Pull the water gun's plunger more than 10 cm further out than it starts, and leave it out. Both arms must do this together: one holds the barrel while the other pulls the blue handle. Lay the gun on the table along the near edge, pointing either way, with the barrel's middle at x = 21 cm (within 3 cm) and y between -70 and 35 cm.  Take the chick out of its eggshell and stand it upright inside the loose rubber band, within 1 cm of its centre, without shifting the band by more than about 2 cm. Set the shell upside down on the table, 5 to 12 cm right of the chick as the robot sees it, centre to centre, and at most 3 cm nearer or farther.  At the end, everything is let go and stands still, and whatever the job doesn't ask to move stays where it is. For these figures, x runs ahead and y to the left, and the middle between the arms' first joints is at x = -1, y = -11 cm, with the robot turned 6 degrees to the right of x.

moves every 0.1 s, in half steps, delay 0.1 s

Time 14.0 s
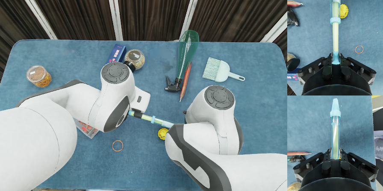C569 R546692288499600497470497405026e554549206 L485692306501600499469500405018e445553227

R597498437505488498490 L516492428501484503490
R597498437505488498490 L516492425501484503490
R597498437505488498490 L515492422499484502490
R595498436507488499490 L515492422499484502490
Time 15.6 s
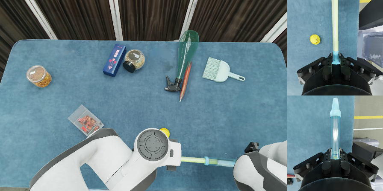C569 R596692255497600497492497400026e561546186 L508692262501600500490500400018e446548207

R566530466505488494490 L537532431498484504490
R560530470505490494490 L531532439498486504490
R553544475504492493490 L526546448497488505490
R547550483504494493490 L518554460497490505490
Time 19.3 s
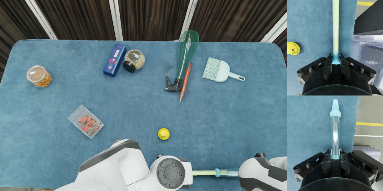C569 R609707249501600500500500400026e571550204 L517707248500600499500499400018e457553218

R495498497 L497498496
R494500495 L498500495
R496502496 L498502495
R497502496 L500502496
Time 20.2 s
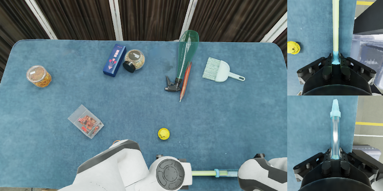C569 R609707248500600500500500400026e570550203 L516707248500600500500500400018e457553218

R500500500499500502530 L503502499501500498529
R500500500500500500522 L504500502501500498521
R500502500500500500510 L506498505501498498509
L507498508
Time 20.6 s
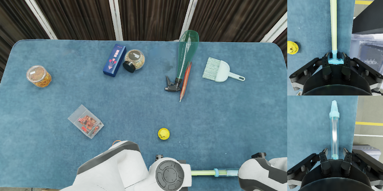C569 R609707248500600500500500400056e570549203 L516707247499600499499499400046e457553218

L505498507
L505498507
L504500506
L504500506
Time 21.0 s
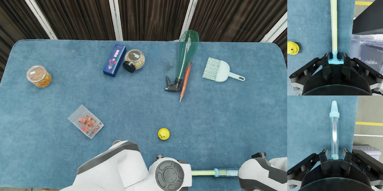C569 R609707248500600500500500400056e570549203 L516707247500600500499500400046e457553218

L502500505
L503500504
R500496500 L506494501
R500490500 L507488499
R500470500 L514472498
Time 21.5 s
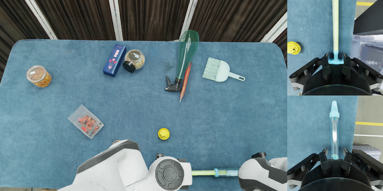C569 R609707248500600500500500400056e570549203 L517706248501600500500500400046e457553217

R500450500 L518456496
R503426504500496500514 L519434498
R504410504503492499514 L516418504
R505410507503482499514 L509414527
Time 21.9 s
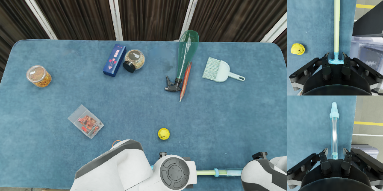C569 R608703248499600498501498400062e568548197 L520701249501600500502500400046e455552214

R505418507504476497500 L503414547
R504436504504474497500 L497430550
R507450504502468496500 L497450563
R507458504501464498500 L500466572
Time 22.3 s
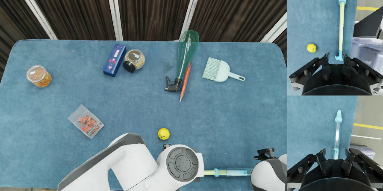C569 R608692250499600500510500400070e563546185 L522689256501600502501502400046e449549208

R507460504499460497500 L502478580
R507458508499460497500 L505492588495504502500
R506456510499458497500 L509506592495504502500
R504456513501460498500 L514522592494504504500
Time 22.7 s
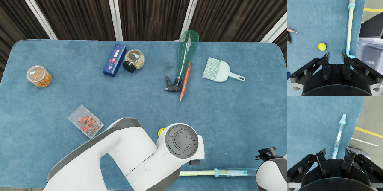C569 R608688251499600500524500403070e561546180 L521683266501600503502503400046e448548208

R504454513502456496500 L515546590494504504500
R503452515502454496500 L517566587494504504500
R503456513500460496500 L515572573494506504500
R503450513499456497500 L515576559494506504500
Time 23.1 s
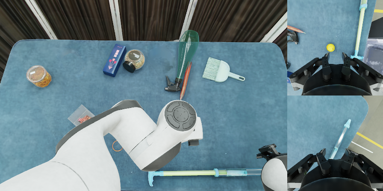C569 R608682253499600500544501410070e560546176 L522685280501600502502502400046e451551217

R502446514499450497500 L514576547496506503500
R503448520501446498500 L512558533497506501500
R504450527502444496500 L512542522
R504464536502442496500 L510526512
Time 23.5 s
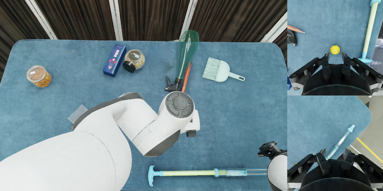C569 R608676255498600500560501420070e559547172 L523692286501600500502500400046e456555226

R505476543500442496500 L507516508
R504488549499442497500 L505512507
R507496553497442496500 L504514506
R510504555496444496500 L503514504
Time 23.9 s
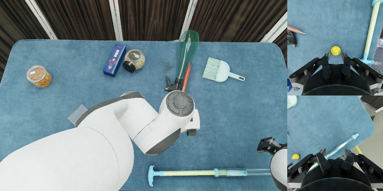C569 R607671262499600502581502442070e560547171 L523694287501600500501500400046e456557228

R513508554495450497500 L503514504
R515512546495458497500 L504510502
R515512541495464497500 L504506502
R513512536495470497500
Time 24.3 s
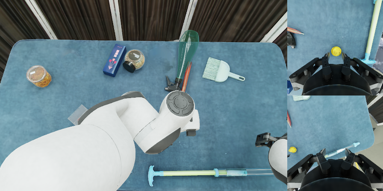C569 R607670268500600502593501462070e563547175 L524696288500600500500500400046e457557229

R510510534496474500500
R508510533497476501500 L501496498
R508510529497480501500 L499496497
R508510529497482501500 L497496496
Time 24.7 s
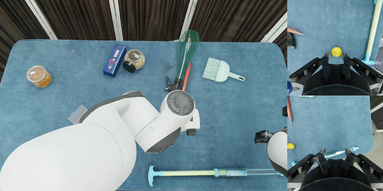C569 R608670271500600501596500473070e564546179 L524696288501600499500499400046e457558230

R508510529497482501500 L497496496
R506510523497486501500 L496496498
R506510519497490501500 L496496498
R506510514497494501500 L496496498
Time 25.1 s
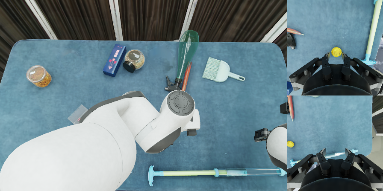C569 R608670274500600501598500480070e564546181 L524696288501600499499499400046e457558230

R507508513 L497496496
R506508510 L497496496
R505508512 L497496496
R504508509 L497496496
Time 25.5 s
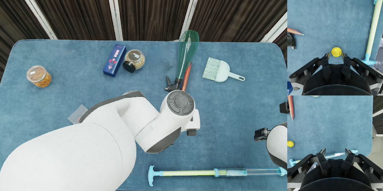C569 R608671274500600501598500482070e565546182 L524696288501600499500499400046e457558230

R504506509 L496496498
R503504504 L496496498
L497498496
L497498496
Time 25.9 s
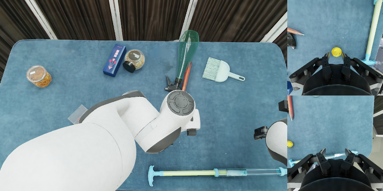C569 R609672276500600500598500483070e565546185 L524696288501600500499500400046e457558230

R499496497 L496500496
R499496497 L496500496
R499496497 L497500496
R496496498
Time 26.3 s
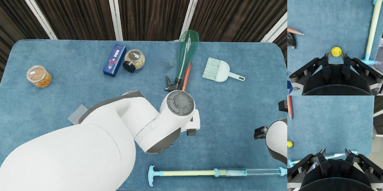C569 R609672276500600499598500483070e565546185 L524696288501600500499500400046e457558229

R496496498
R496496498
R496496498
R496496498
R496496498
R496496498
R496496498
R496498498
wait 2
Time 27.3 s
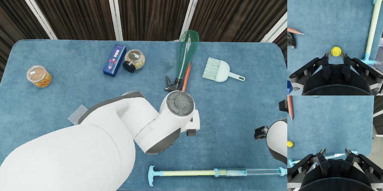C569 R609671276500600500598500483070e565546185 L524696288501600500499500400046e457557229

hold
R497502496
R497502496
L501508498
L499514497
L498528495
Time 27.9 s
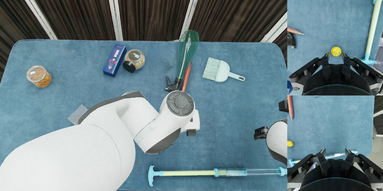C569 R609671275499600500598501483070e565546185 L524696288500600500499500400046e457557229

L499542493
L500550496
L504554500
L506550505
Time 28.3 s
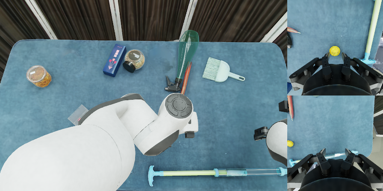C569 R608671275499600500598501483070e565546184 L523698286500600499499499400046e457558230

L509542509
L509532509
L510524512
L510518512
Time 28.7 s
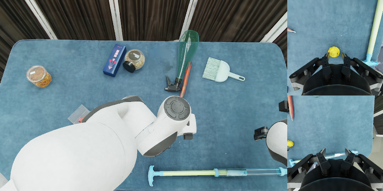C569 R608671275499600500598501483070e565546184 L522702285500600498500498400046e459559232

L510518512
L510518512504498500460
L509518509503498499460
L508514506500500500460
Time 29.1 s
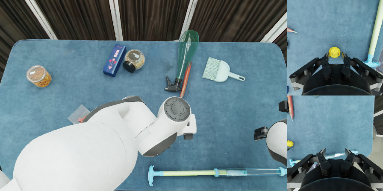C569 R608671275499600500598501483070e565546184 L523703286500600499500499400039e459560232

L508510506500500500469
L506506505500500500473
L504506504500500500473
L504506504500500500473
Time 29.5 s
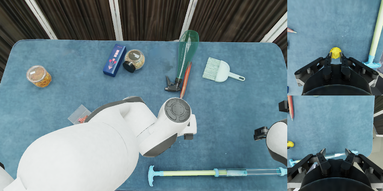C569 R608671275499600500599501483070e565546184 L523703286500600500500500400027e460560232

L504508504
L504508504
L504506504
L504506504
L503500504
L503492504
L503472504
L501452503
L500434500
L496418496
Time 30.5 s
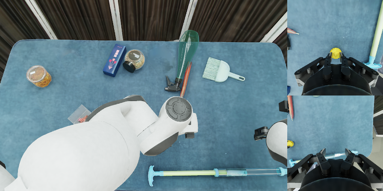C569 R609671275499600500598501483070e565546184 L524702287501600501500501400027e460560232

L492418489
L490424484
L488442483
L488460480
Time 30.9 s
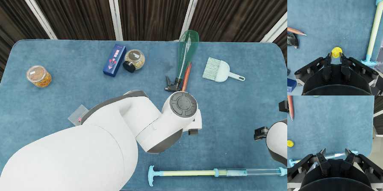C569 R609671275499600500598501483070e565546184 L525694289500600502501502400027e458558229

L488472480494502499490
L486478479494502499490
L486478479494502499490
L486478479494502499490
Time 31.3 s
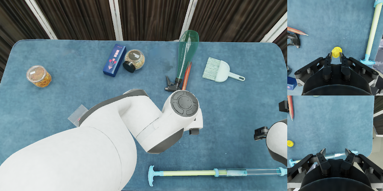C569 R609671275499600500598501483070e565546184 L525693289500600502501502400027e457557227

L486478484
L486480488
L488488494
L493494496
